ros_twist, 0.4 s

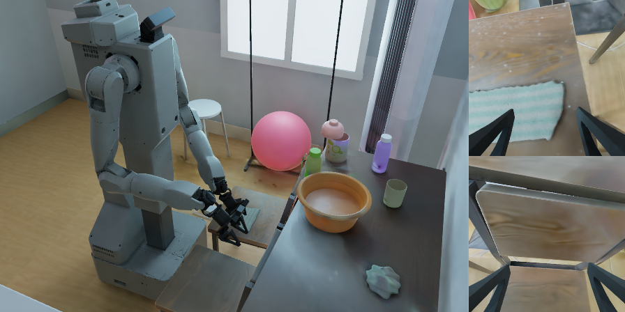R 594 -279 322, 80 -8 -60, 1 -99 15, 89. L 458 80 67, 57 3 -82, -10 -99 -11, 72. Base. Camera 1009 -1389 1530, -31 77 -56, 93 37 0

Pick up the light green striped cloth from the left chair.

right_twist: {linear: {x: 0.000, y: 0.000, z: 0.000}, angular: {x: 0.00, y: 0.00, z: 0.00}}
right_gripper: {position: 0.089}
left_twist: {linear: {x: 0.099, y: -0.068, z: -0.068}, angular: {x: 0.15, y: -0.04, z: 0.02}}
left_gripper: {position: 0.053}
cmd_vel: {linear: {x: 0.000, y: 0.000}, angular: {z: 0.000}}
